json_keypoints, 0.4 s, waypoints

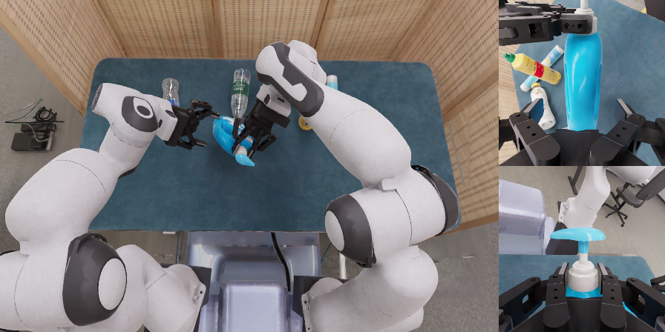R 394 72 269, -71 43 -55, 19 88 43, 33. L 457 172 256, 12 -73 -67, -72 40 -57, 85. Camera 57 32 1156, 31 2 -95, 9 -100 1
{"right": {"points": [479.3, 20.5, 335.9, 388.6, 48.2, 257.7, 398.7, 95.2, 280.9]}, "left": {"points": [443.4, 260.5, 336.0, 419.6, 193.6, 225.9, 494.9, 151.2, 285.4]}}

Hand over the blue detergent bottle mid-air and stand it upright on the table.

{"right": {"points": [479.8, 20.7, 335.9, 392.5, 63.1, 264.6, 396.3, 80.7, 273.3]}, "left": {"points": [448.0, 245.1, 317.3, 424.0, 181.1, 205.6, 499.5, 137.2, 263.8]}}
